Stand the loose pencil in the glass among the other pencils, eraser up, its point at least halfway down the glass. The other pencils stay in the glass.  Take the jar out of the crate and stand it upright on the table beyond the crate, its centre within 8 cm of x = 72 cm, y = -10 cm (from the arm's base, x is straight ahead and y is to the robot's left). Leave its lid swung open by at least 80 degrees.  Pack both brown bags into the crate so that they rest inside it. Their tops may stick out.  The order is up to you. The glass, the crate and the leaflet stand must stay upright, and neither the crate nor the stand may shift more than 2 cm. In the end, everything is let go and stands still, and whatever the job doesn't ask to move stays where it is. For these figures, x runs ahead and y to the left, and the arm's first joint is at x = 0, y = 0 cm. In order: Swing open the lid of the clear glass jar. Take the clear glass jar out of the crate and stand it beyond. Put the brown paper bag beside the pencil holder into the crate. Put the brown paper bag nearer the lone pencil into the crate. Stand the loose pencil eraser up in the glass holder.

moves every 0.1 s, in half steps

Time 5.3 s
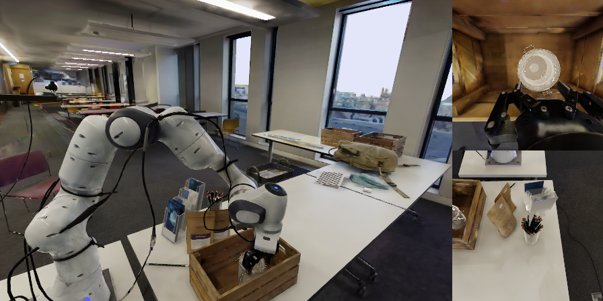C515 R532658414492599512585500553088e440525401

R481498511
R483496510
R482496508
R483496507
R483496507
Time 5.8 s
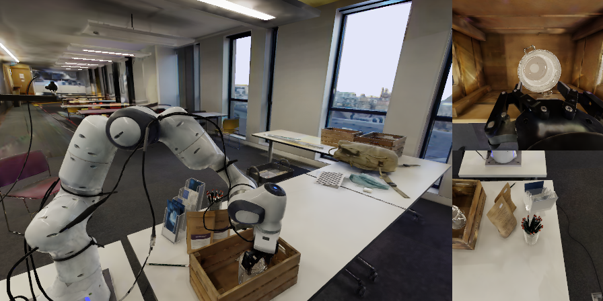C515 R531659414492599512585500553088e440525401

R485494506
R487492505
R491492501
R495494499
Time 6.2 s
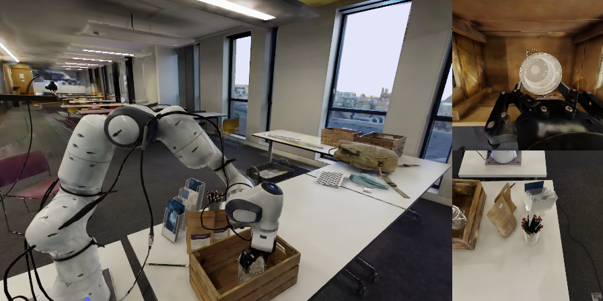C515 R530658415492599512585500553088e439524402

R498496497
R500498496
R501498495
R502498496
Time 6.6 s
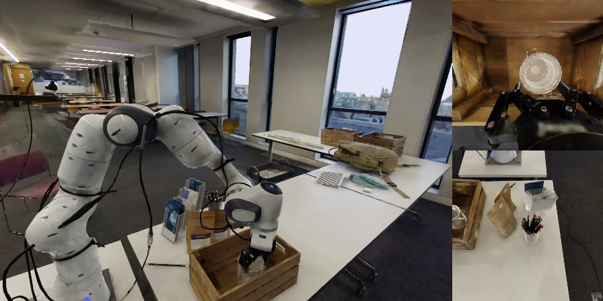C515 R530658415493599512585500553088e438524402

R502500496
hold
R499504498
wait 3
R499502503
R498502504
R497502506
R497502506
R497502506
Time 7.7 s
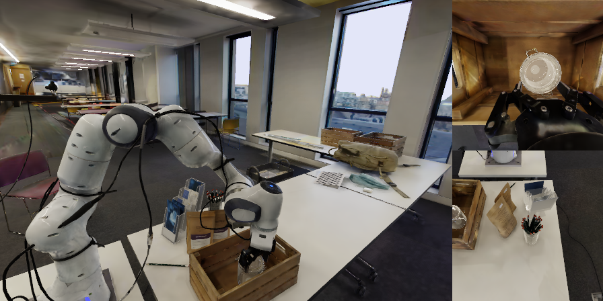C515 R529658415493599512585500553088e438524402

R498502504
hold
hold
hold
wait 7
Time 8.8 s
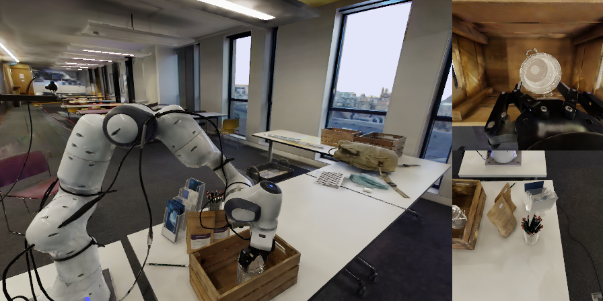C515 R529658416493599512584500554088e438524402

R500500500500500500460
R500500500500500500460
R500500500500500500460
hold
R498494501496500498490
R498490501495500496490
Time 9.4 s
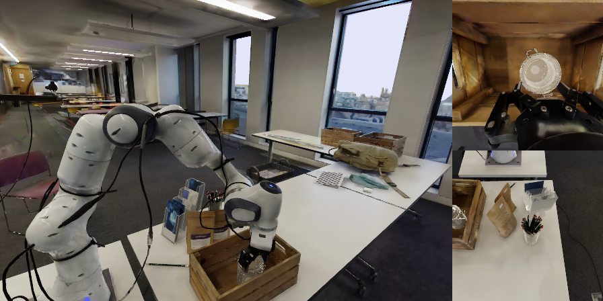C515 R529658416493599512584500554087e438523402

R497482502489500485490
R497474502482500476490
R494466501474500467490
R492458502472500459490
